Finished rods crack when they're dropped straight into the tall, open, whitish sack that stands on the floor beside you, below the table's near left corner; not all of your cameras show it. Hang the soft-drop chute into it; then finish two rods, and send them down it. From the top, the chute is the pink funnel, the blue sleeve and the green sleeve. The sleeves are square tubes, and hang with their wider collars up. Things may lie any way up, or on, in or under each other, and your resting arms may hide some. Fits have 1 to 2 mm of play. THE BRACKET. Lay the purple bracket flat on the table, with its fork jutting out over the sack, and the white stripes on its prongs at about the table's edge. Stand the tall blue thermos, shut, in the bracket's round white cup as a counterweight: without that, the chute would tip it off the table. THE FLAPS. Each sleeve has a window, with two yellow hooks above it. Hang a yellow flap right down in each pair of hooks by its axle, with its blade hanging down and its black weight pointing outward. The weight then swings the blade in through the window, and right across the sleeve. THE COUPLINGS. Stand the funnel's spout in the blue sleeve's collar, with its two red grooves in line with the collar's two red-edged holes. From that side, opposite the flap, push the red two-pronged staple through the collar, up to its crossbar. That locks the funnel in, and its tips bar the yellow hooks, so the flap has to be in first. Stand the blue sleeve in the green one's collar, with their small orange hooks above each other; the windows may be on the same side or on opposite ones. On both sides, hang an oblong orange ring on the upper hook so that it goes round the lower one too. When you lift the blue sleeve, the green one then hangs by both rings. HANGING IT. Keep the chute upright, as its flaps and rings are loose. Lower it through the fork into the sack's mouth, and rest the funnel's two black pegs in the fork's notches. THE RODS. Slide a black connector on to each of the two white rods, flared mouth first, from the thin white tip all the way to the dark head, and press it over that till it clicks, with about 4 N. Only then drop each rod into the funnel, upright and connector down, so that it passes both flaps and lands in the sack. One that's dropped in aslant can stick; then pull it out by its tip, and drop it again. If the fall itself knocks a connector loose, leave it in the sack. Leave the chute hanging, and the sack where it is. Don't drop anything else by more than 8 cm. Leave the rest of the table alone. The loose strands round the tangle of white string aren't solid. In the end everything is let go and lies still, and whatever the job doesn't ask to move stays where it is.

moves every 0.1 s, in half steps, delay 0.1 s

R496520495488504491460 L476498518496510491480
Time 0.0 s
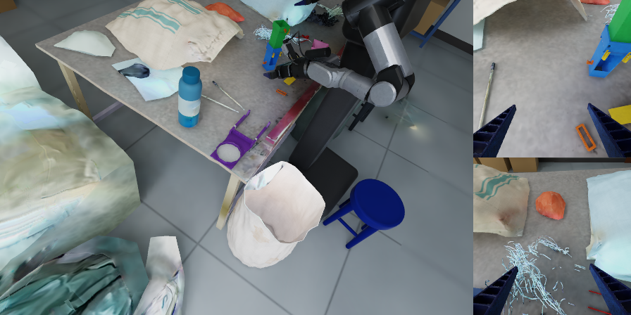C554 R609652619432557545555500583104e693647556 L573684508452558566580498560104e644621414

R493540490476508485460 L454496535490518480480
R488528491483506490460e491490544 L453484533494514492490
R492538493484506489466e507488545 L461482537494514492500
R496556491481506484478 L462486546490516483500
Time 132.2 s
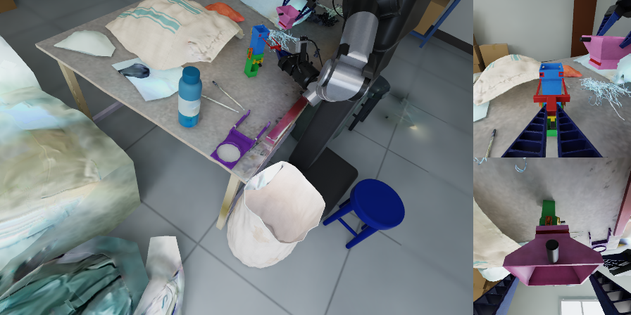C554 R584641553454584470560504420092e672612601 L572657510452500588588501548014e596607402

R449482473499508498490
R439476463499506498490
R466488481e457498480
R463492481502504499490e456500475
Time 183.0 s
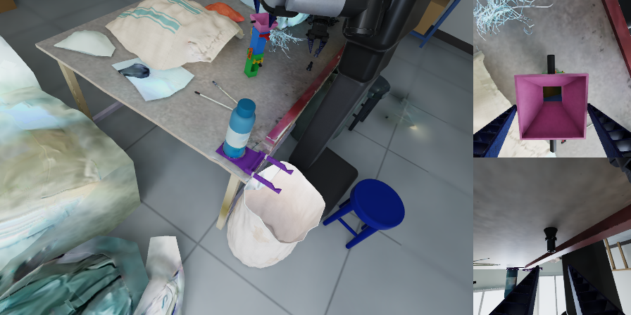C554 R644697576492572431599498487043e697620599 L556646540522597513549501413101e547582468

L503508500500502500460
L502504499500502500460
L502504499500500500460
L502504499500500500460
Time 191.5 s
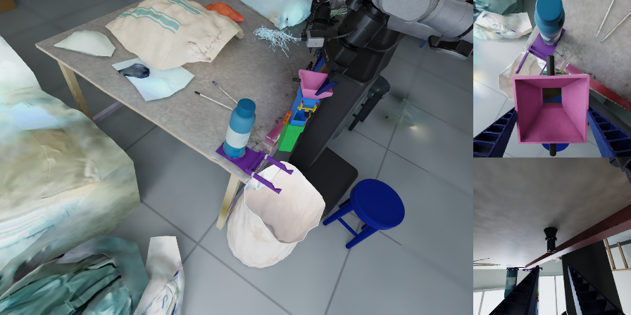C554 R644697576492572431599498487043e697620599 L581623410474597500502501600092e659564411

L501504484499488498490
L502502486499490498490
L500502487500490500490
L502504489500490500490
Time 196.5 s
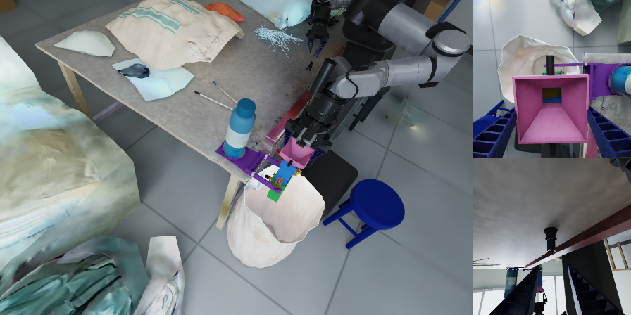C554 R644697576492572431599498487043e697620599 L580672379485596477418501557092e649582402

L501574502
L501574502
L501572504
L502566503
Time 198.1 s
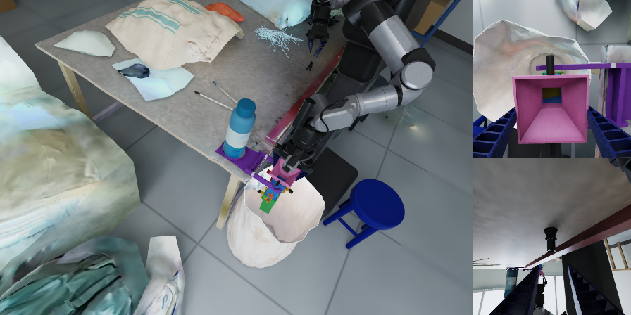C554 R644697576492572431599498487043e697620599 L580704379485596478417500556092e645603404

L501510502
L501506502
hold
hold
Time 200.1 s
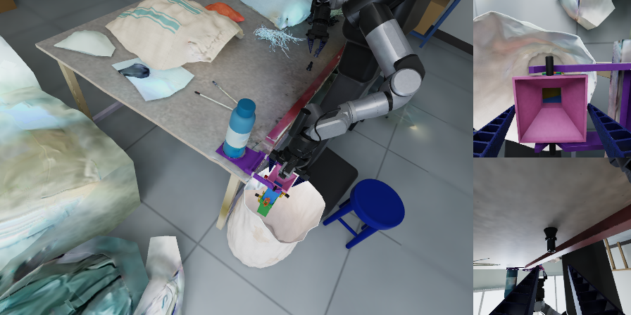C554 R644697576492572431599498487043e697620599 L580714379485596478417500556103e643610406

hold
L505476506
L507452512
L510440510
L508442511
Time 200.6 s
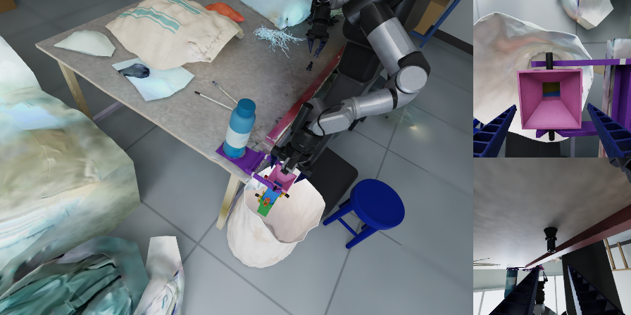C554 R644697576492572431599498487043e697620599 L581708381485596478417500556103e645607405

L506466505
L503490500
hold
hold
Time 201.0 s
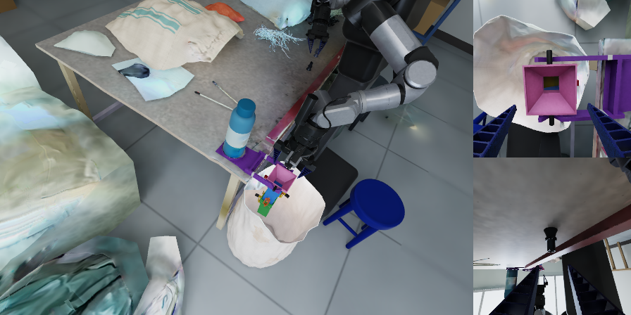C554 R644697576492572431599498487043e697620599 L582702382485596478417500556103e648602405

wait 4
L510486513499516506460
L518472524499532508460
L516476538497536510460
L506482551497536512462
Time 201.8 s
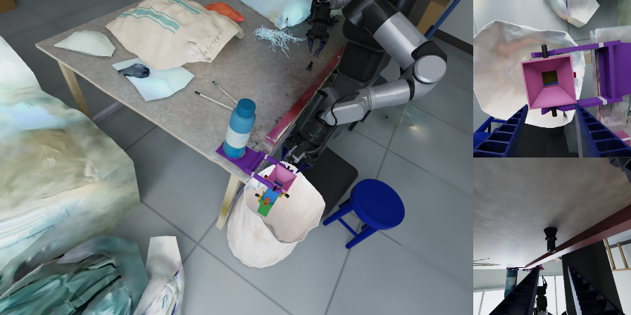C554 R644697576492572431599498487043e697620599 L584698385478595480427497568063e653598407

L497490565498536511475
L489496568499534508490e511472502
L489500546499520506500e496474491
L490502543501520504500
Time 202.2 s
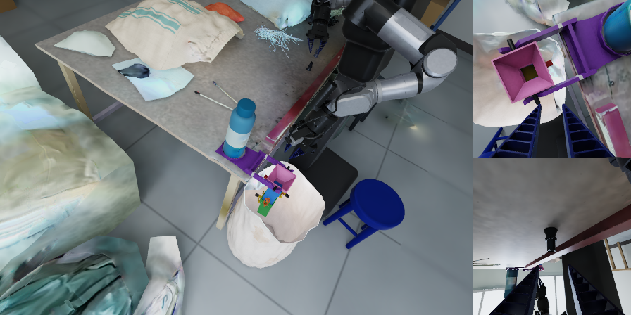C554 R644697576492572431599498487043e697620599 L583697397466593485445493583032e659594410

L479502559499528506500
L478502554499524506500
L475506557500524507500
L472508562500528507500e486508491
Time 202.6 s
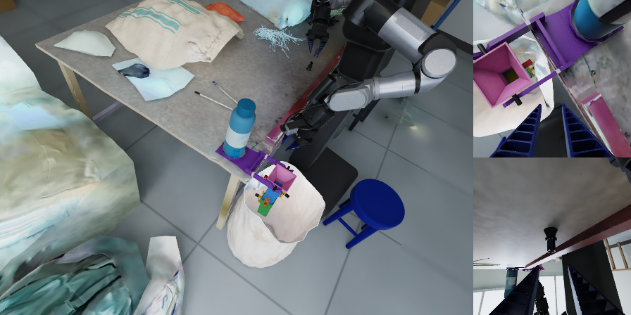C554 R644697576492572431599498487043e697620599 L580697407461592491460492591031e658594409

L471506565502524506500e480508487
L470506563502524506500
L466508568502526506500
L466508568500526507500
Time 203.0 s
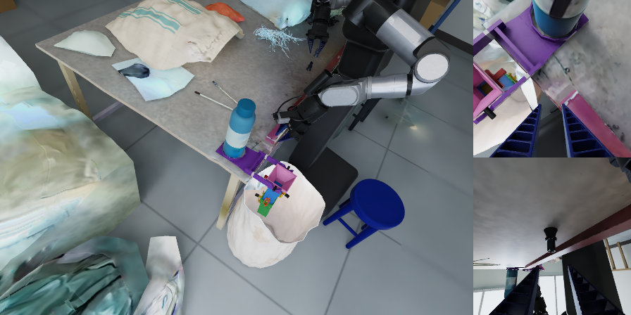C554 R644697576492572431599498487043e697620599 L574698419456590498477491597031e655596408

L468510567500526507500
L466510568502526506500
L464510568501526504500
L464510568499526506500
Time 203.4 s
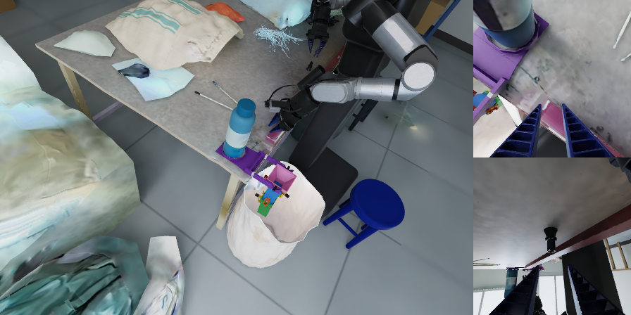C554 R644697576492572431599498487043e697620599 L567700432453588507496490599031e651603407

L462508569500526507500
L464508568502526506500
L479506539501516504500
L478506537500516503500
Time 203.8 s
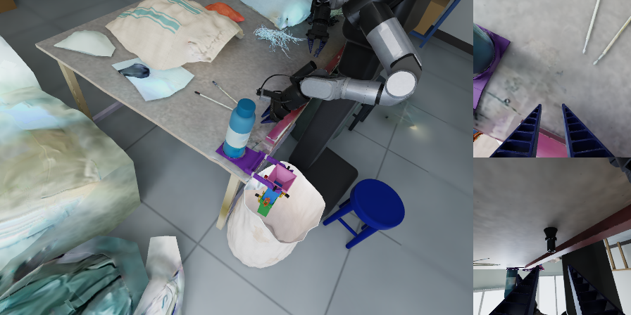C554 R644697576492572431599498487043e697620599 L561702445452586516513489599031e643610406

L468510554499522506500
L461508567500526507500
L477506540500516503500
L476504538500516503500
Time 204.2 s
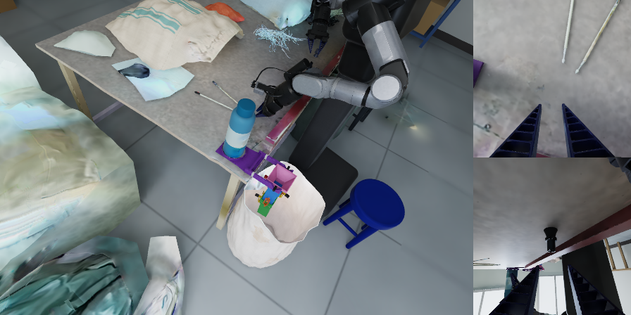C554 R644697576492572431599498487043e697620599 L555703455452585522527490596031e635614406

L468506554499522506500
L461504565500526507500
L460504563499526506500
L457502563499526506500
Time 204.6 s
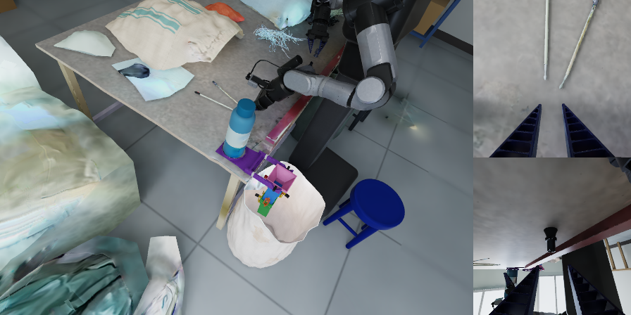C554 R644697576492572431599498487043e697620599 L549705465453583529542492591031e626619406

L459502561499526506500
L459500559499526506500
L459496556499526506500e438514514
L462494549499524506500e444510515
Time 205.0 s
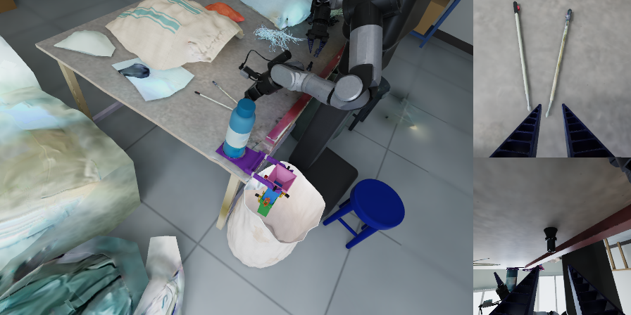C554 R644697576492572431599498487043e697620599 L541705477456582537558494581031e612622407

L473496531500514503500
L475496524500512503500
L478498524498514504500
L477496523498512504500
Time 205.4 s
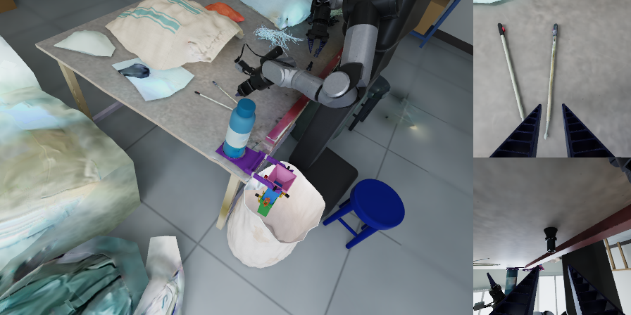C554 R644697576492572431599498487043e697620599 L535704484459581542567496574031e603622409

L483498518498510501500
L484498515498508501500
L487498512500506503500
L490498510500506503500
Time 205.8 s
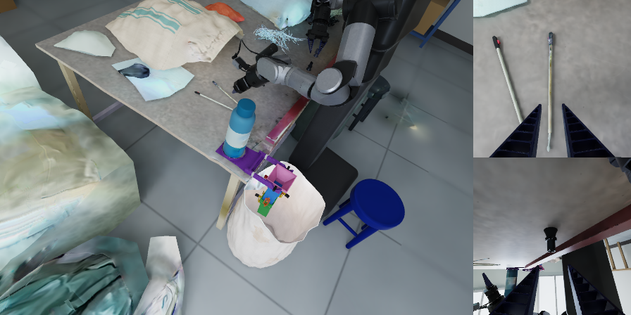C554 R644697576492572431599498487043e697620599 L532704487461581543572497569031e598622411

L492500509500506500500
L489498508500506500500
L489498508
L489498508500504503500
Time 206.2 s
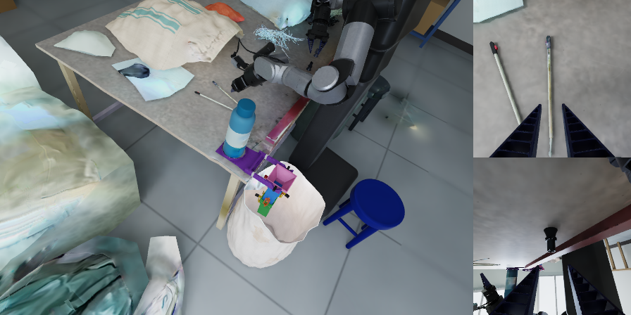C554 R644697576492572431599498487043e697620599 L531704489463581545574497567031e595621411

L494498505
L497498502
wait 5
R496522481498498501500 L485524514498500501500
R491544462 L474548525498496501500
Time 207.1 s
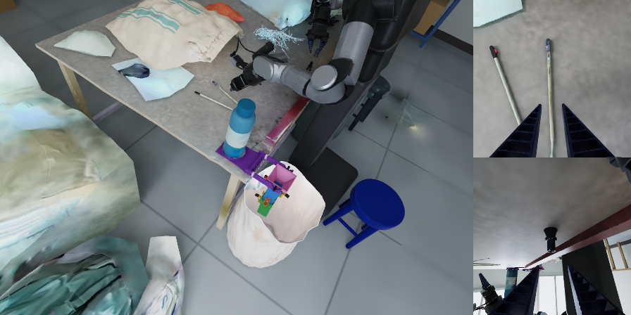C554 R643698576492572431599499487043e696621598 L529704490462581545575498566031e593622413

R493546455496500501500 L475552527
R498532471 L480538520
R500522480 L482528516
R498518481 L490518510
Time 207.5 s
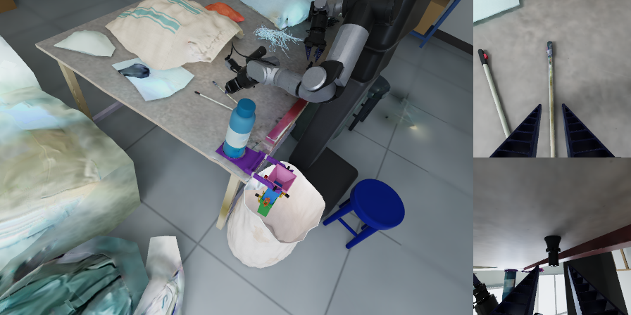C554 R642706569491571430599499487043e694625595 L525713495461581544574499567031e591628420

R499520478 L498512504
R499512486 L500510500
R502504496 L498510501
R502502499500500500460 L498506501498500501469
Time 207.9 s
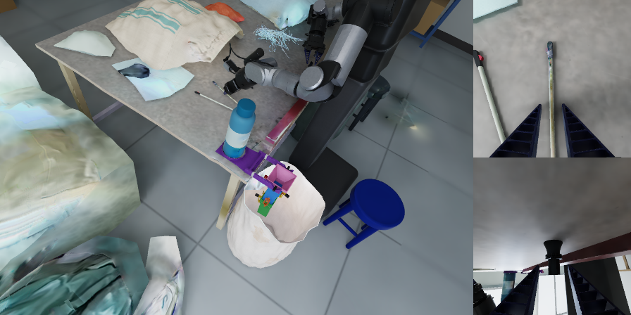C554 R642708566492571430599499487043e694627594 L524715495461581544574499567031e590629422

R502502499500498500460 L501502502498500501469
R502502499500498500473 L503500500500498500484
R500500500500500500483 L502500499502498499495
R500500500500500500483 L502502499500500497495
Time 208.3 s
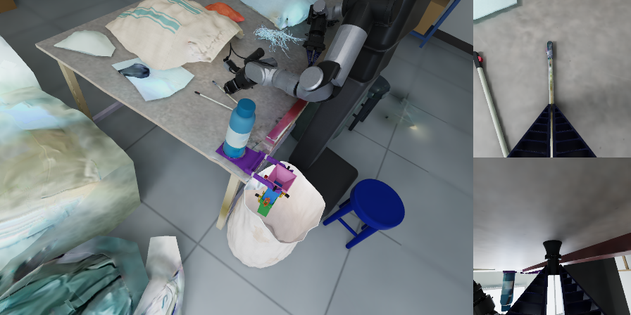C554 R642708566492571430599499488018e694627594 L523715496461581544574500567005e590630422

R500500500500500500483 L500502497499500498495
R500488500 L500490500
R500476500 L501476502
R500470500 L499470498
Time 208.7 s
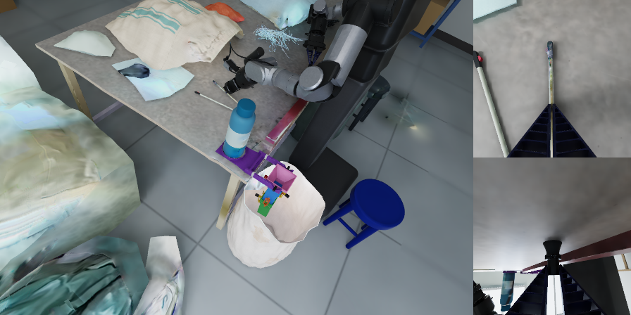C554 R642707566492571430599499488018e695626594 L524714496461581543574499567005e590629422

R500470500 L500470497
R500482500 L502484499
R500492500 L502496499
hold
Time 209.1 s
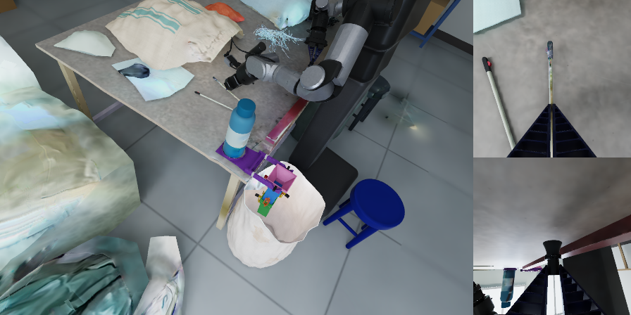C554 R642703566492571430599499488018e697625595 L523710496461581543574500567005e590628420

hold
hold
hold
hold
hold
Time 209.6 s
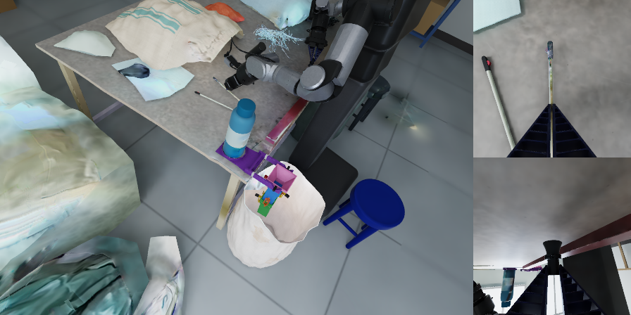C554 R642702566492571430599499488018e698624595 L524710496461581543574499567005e589628420

hold
R489474488 L511488504498494491495
R477450477500498503490 L520478510496490481495
R473446478501496504490 L516470518497492480495
R472448476 L519472518498490481495
R467444473501498504490 L526476518497490480495
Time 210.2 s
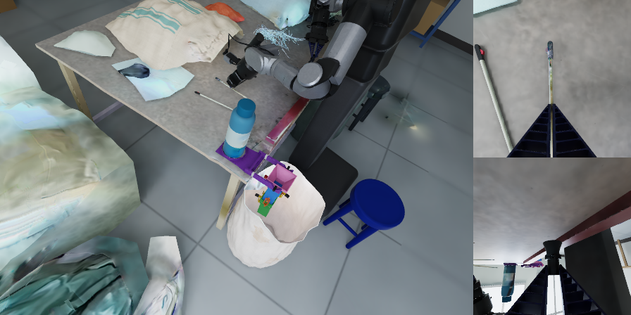C554 R638693562492570429599499488018e699622597 L528706497470587538568492573005e586627421

R467444473 L529478521497492480495
R468444474 L526478521496490481495
R468442474 L531480521494490479495
R468444474501498502490 L533480523497490480495
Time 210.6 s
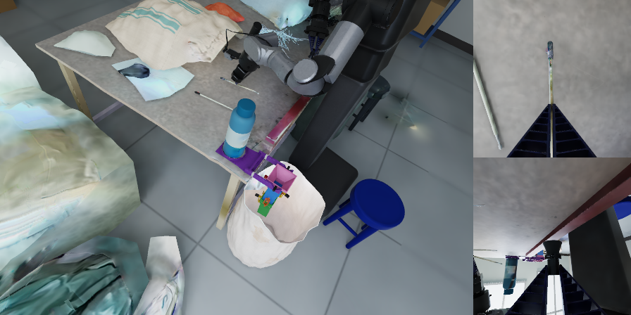C554 R632682556492570429599500489018e698620599 L535702499482593533560484578005e582627425

R466444475e475498504 L534482522497490480495
R467442473e472498503 L537484522496490478495
R468444474 L537486525497490480495
R469442473500496500490 L540488523496490481495
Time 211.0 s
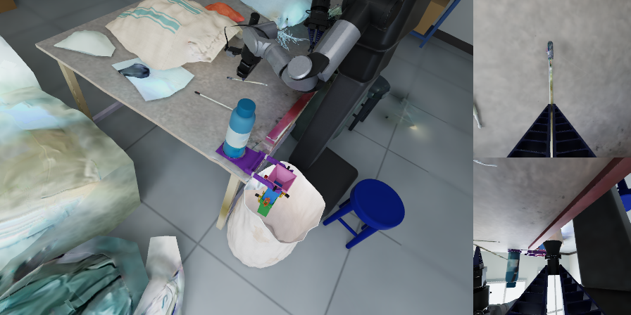C554 R626670551492571430599500489018e694619600 L543699503495596529550478584005e578627430

R468442471 L545488523494490479495
R467444473 L544488525496490478495
R467444473 L544490525496490478495
R465442471 L548490524494490479495
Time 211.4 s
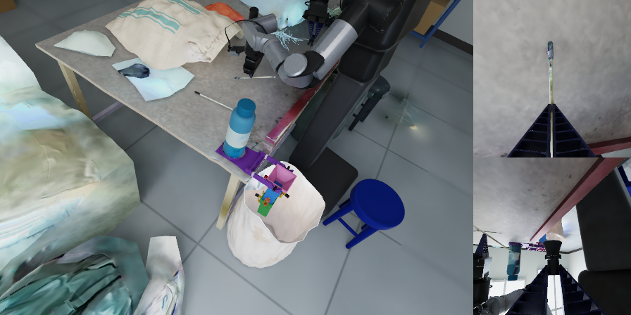C554 R620658545494571429599499490018e687616601 L552696507508597525539474588005e576629435

R467446473500496500490 L549490525494490479495
R464448472500494500490 L549492525494490479495
R463448471502494499490 L551494524494490479495e480492517
R465452471502494499490 L551494524496490478495e478486514
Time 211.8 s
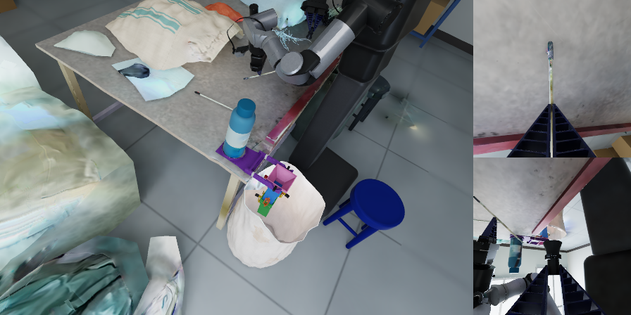C554 R612647540496571429600498492018e677613602 L563695512522595522527473592005e575631441

R457462470502488499490 L548494524494488479495
R449470466502484499490 L556494528493486478495
R454478469502486499490e427462483 L548494524494490479495
R479490486500492500490e468470497 L549492525493490478495e484492519
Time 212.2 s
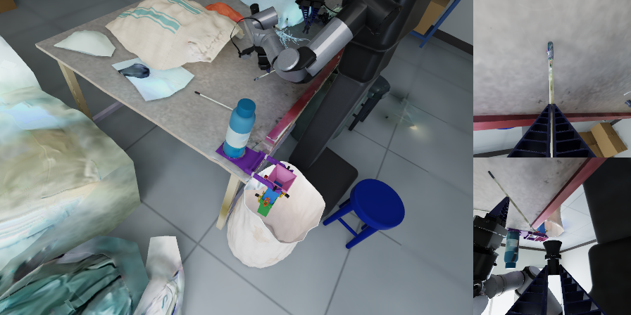C554 R604639533502571430600497500018e663608599 L574693516535592520513474596005e573631445

R493500498 L559490531492486473495e481490522
L534496519495492484495
L537494522496490481495
L551488531491484472495
